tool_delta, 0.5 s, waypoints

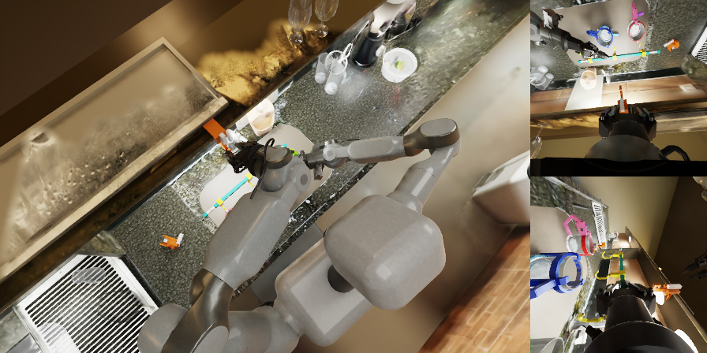R -35 1063 341, -98 -1 -21, 1 -100 1, 12. L -98 810 329, -48 72 50, -78 -8 -62, 34. Camera 1272, 0 96 29, 100 0 0

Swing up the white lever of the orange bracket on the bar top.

R494500491500500500488 L510501495508506498501
